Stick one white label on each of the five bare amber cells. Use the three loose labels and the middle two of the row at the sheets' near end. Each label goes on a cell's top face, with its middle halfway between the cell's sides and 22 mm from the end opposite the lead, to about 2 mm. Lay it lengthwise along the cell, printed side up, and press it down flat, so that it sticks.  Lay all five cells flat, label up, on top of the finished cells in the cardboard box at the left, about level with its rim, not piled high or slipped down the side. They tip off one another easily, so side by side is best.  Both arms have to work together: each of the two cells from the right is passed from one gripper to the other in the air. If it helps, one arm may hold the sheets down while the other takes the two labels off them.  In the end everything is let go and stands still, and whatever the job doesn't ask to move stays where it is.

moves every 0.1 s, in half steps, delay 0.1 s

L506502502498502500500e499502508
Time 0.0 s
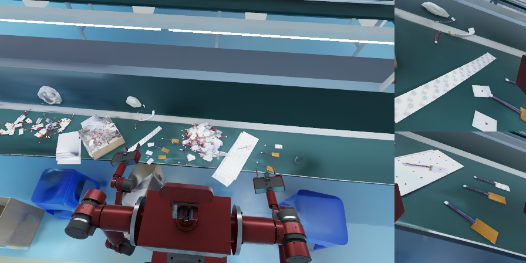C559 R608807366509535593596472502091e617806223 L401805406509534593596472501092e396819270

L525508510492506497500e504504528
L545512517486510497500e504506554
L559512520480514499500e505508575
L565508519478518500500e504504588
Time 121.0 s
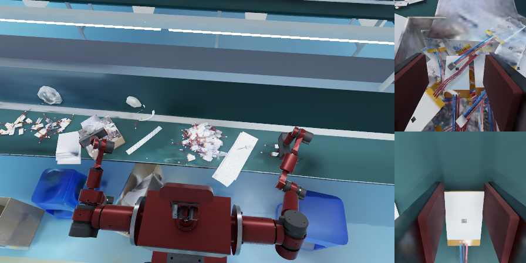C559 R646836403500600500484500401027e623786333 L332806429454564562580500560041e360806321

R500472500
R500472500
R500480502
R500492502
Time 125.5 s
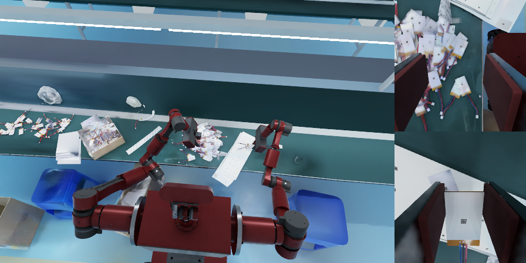C559 R594822413483598507482504402027e600786339 L507783398542591497491501400041e438770360

R214412461502490528500e367488505
R246410442500490526500e376486495
R290418433498492522500e394484490
R344436439499492516500e420486490
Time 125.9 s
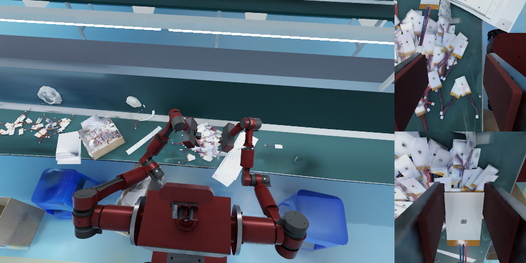C559 R536803404463593506487502401027e574784340 L507783398542591497490501400041e438770360

R411462460499494508500e454490493
R467486484e482496499
R494498498
hold
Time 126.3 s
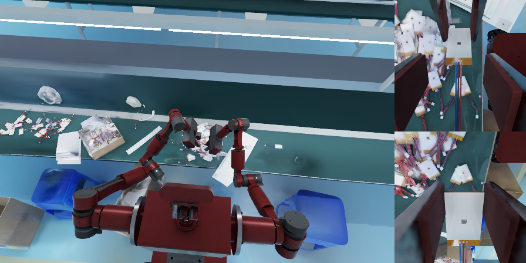C559 R519796397458591504491501400027e565783338 L507783398542591497490501400041e438770360

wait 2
L504508500
L508514501
L508516499
L506514498
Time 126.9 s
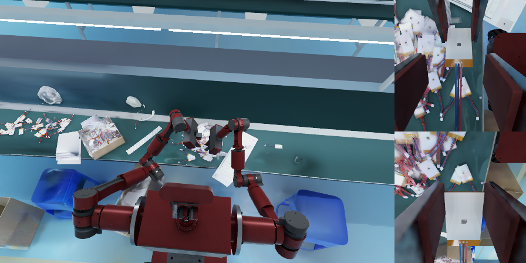C559 R519796397458591504491501400027e565783338 L508784398542591497490501400041e438771360

L504514498
L504512498
L506510498
L504510500
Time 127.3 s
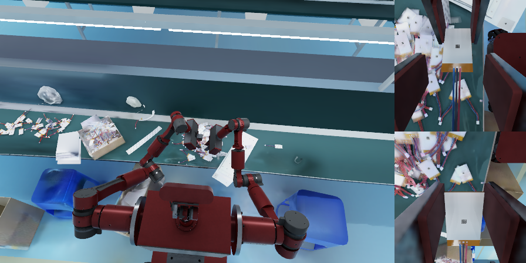C559 R519796397458591504491501400027e565783338 L509787398542591497490501400041e438773359

L504508500
L504508498
L502508498
L502506500
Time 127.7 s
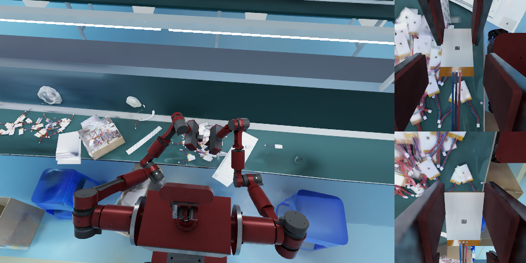C559 R519796397458591504491501400027e565783338 L510789398542591497490501400041e438773358

L502506500
L502506500
L502504500
L502504500
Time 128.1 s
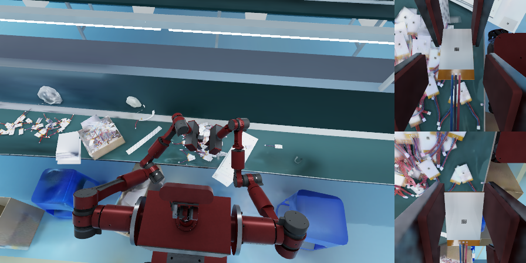C559 R519796397458591504491501400027e565783338 L510790398542591497490501400041e438774358

L502506498
L504506498
L504504500
L502504500
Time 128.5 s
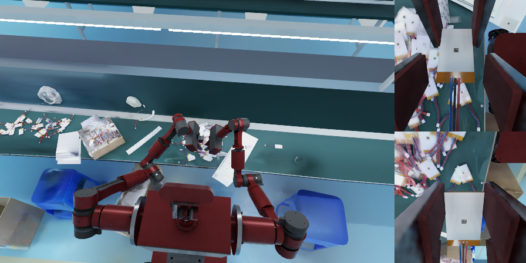C559 R519796397458591504491501400027e565783338 L511791397542591497490501400041e438774358

L502504500
L502506500
L502506500
hold
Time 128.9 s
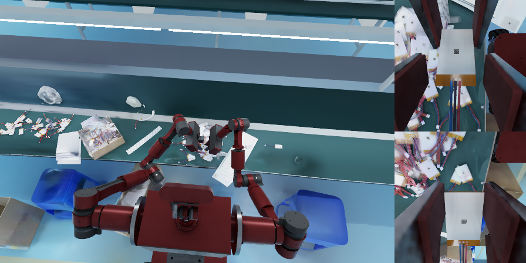C559 R519796397458591504491501400027e565783338 L511792397542591497490501400042e438775357

hold
hold
hold
L500500500500500500481
L500500500500500500481
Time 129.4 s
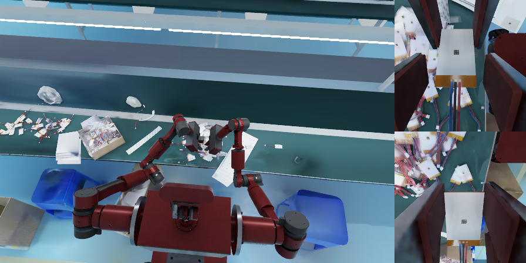C559 R519796397458591505490501400027e565783338 L511793397542591497490501400035e438775357

L500500498498500500494
L500500500500500500495
L500500500500500500495
L500500500500500500495
L500500500500500500505
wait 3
R500500500500500500527
R500500500500500500527
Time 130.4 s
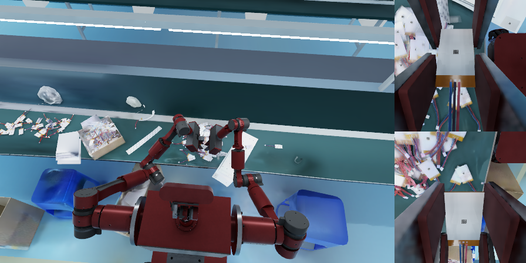C559 R519796397458591504490500400037e565783338 L511793397542591497490501400027e438775357

R500500500500500500506
hold
hold
hold
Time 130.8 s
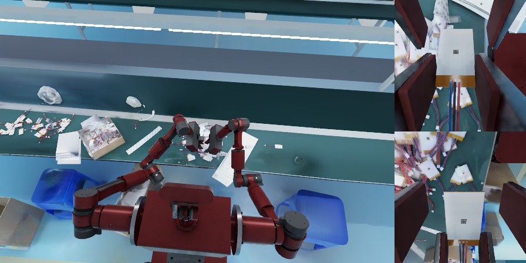C559 R519796397458591504490500400053e565783338 L511793397542591497490501400027e438775357

R510492499
R520486497
R522486498
R518488499
R510494501
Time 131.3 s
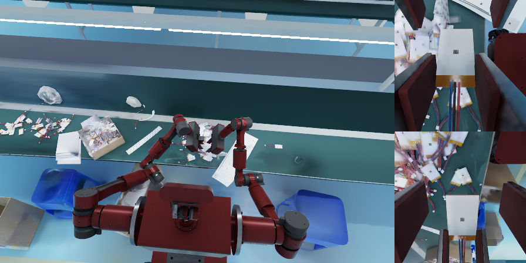C559 R523794396458591504490500400053e566782339 L511793397542591497490501400027e438775357

hold
hold
hold
L487502511500492500500e492506499
L451512545498474500500e472518502
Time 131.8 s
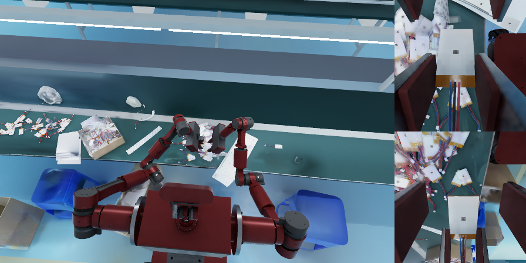C559 R523793396458591505490500400053e567782340 L511793398542591497491501400027e436776357

L398526587498450498500e444534502
L341538619498428498500e418548500
L282542635500410500500e396554495
L226536635504394500500e378556489
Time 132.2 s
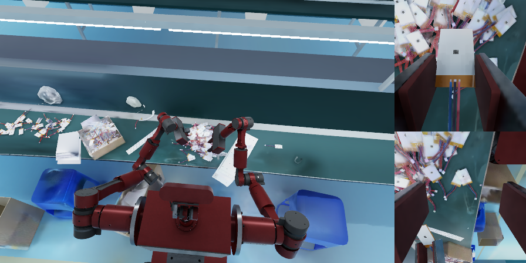C559 R523793396458591505490500400053e567782340 L484798418541590515535499406027e424783357

L177524617508384501500e365552480
L305510556506436500500e421528486
L287496537510434501500e419524480
L169472534520394499500e378530467
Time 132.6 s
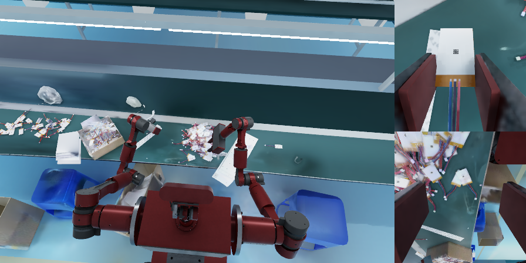C559 R523793396458591505490500400053e567782340 L429802438521588542587502451027e401792354

L281480512514434503500e418518476
L295464485518440505500e424512474
L204428461532408504500e393512460
L200408434536408507500e389504458
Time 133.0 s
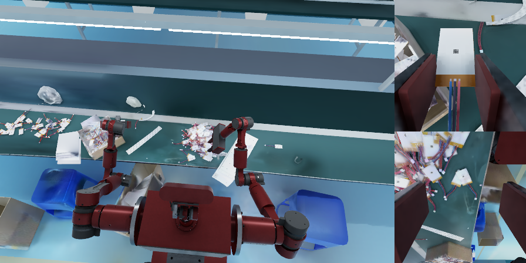C559 R523793396458591505490500400053e567782340 L372793439488580559599506512027e381795348

L263408423534428506500e410498464
L335424430526448506500e436496471
L407452455516470505500e461494485
L465482483506490502500e486498493
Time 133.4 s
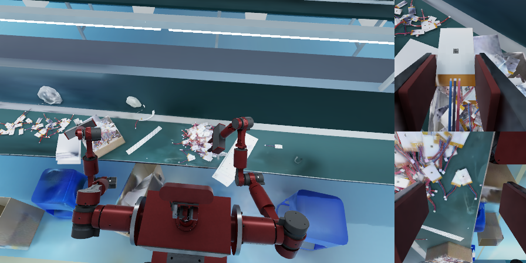C559 R523793396458591505490500400053e567782340 L327775424455565561581501559027e363795341

L494498498
hold
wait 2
L498520502e503510488
L499568510e515536457
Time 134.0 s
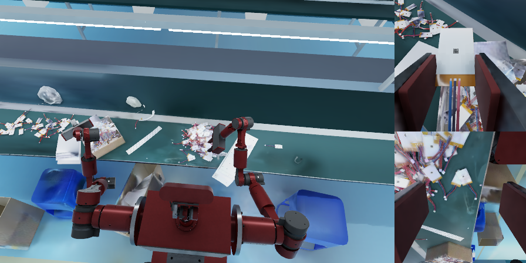C559 R523793396458591505490500400053e567782340 L324775423453564561580500560027e363797338

L499624510e526560422
L500654498e531566400
L503648486e529556402
L503600484e519534433
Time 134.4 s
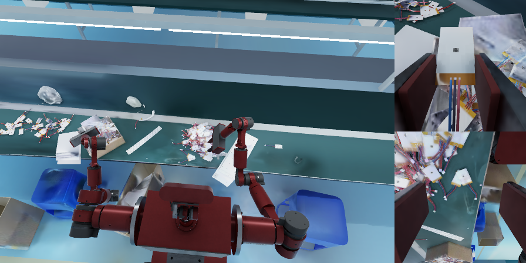C559 R523793396458591505490500400053e567782340 L324800425453563562580500560027e367806325

L501540492e508512473
L500508498
hold
hold
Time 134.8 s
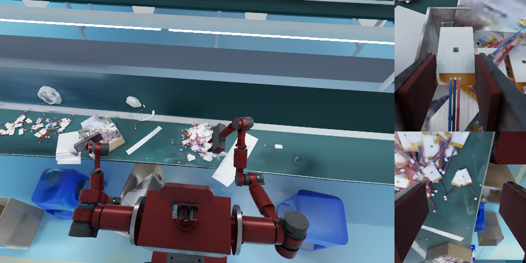C559 R523793396458591505490500400053e567782340 L325809423454564561580500560027e370810317

hold
L500510500
L500516500
L500512500
L500508500
L500512500
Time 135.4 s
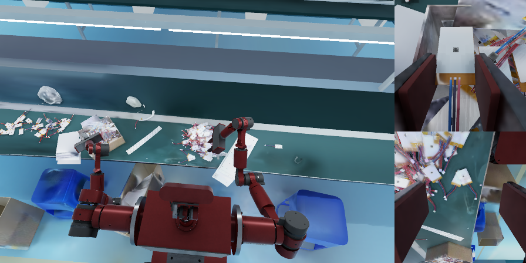C559 R523793396458591505490500400053e567782340 L325811424453564561580501560027e370811316

L500508500500500500514
L500502500500500500506
hold
hold
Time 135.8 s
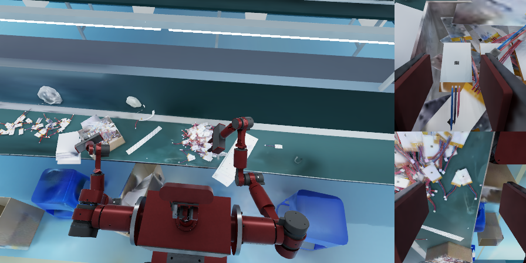C559 R523793396458591505490500400053e567782340 L325812424453564561580501560035e370811316

hold
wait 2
L500490500
L500480498
L500474500500500500508
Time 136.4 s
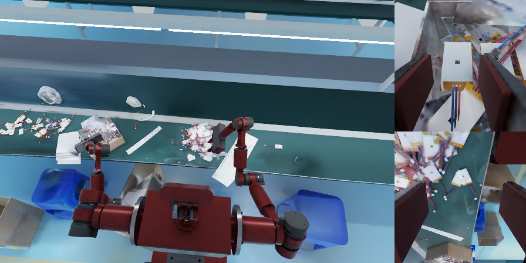C559 R523793396458591505490500400053e567782340 L325811423453564561580500560034e370811316

L500472502500500500508
L500472500
L500484500
L500496502
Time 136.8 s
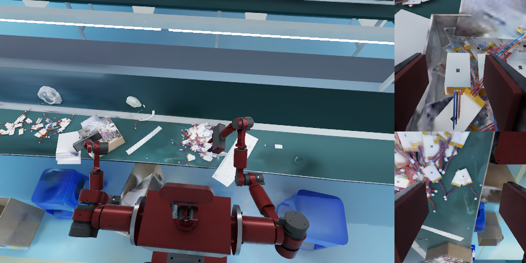C559 R523793396458591505490500400053e567782340 L325806423453564561580500561041e369810319

hold
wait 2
L506500504498500498500e497496508
L519498515493500489500e490482533
L536492525485502481500e481464565
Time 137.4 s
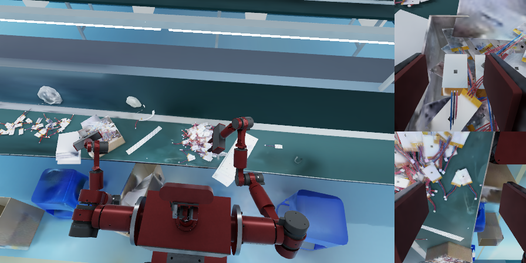C559 R523793396458591505490500400053e567782340 L326806424455566560580500560041e368808322

L548482528478502474500e476446586
L551468522472502474500e471430598
L547452509470502476500e469420598
L540440495469500480500e470416588
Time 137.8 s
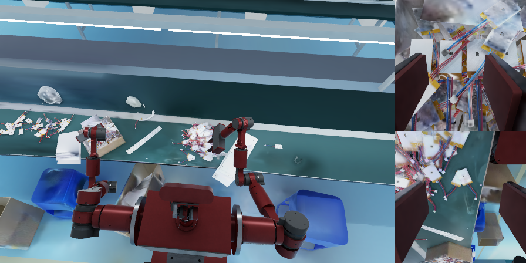C559 R523793396458591505490500400053e567782340 L336802428469583546580496560041e363796339

L529436484471500486500e471420572
L517444481477502490500e478434553
L507464486486500495500e488460529
L502484496e495484510
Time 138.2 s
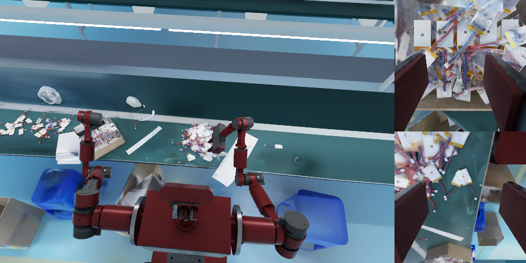C559 R523793396458591505490500400053e567782340 L342791425479593529580500560041e358782353

hold
hold
hold
hold
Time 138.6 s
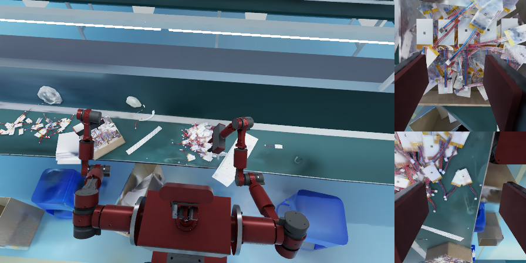C559 R523793396458591505490500400053e567782340 L342790425479594528580500560041e357780354

hold
hold
hold
hold
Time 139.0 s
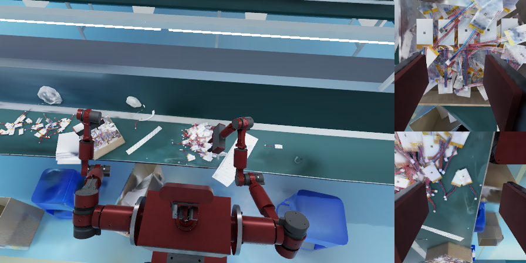C559 R523793396458591505490500400053e567782340 L342790425479594528580500561041e357780354

hold
hold
hold
hold
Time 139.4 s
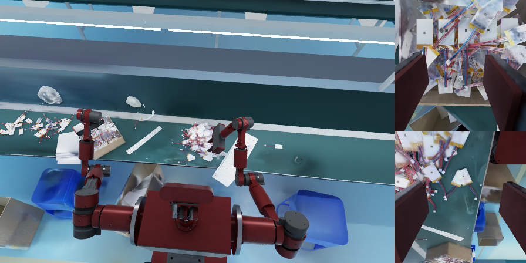C559 R523793396458591505490500400053e567782340 L342790425479594528580500561041e357780354

hold
hold
hold
hold
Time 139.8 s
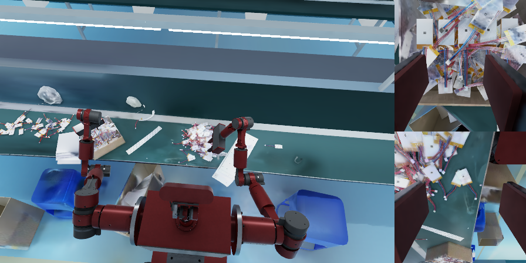C559 R523793396458591505490500400053e567782340 L342790425479594528580500561041e357780354

done
